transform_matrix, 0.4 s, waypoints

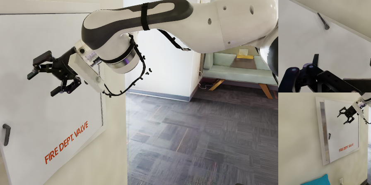R 777 193 486, 68 48 -56, 18 63 76, 88. Camera 203 613 706, 44 -83 -35, -88 -47 0
matrix: -0.711 0.183 0.679 0.777 0.615 0.629 0.475 0.193 -0.340 0.755 -0.560 0.486; gripper: 0.088

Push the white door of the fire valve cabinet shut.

matrix: -0.707 0.180 0.684 0.781 0.617 0.630 0.472 0.193 -0.345 0.756 -0.556 0.488
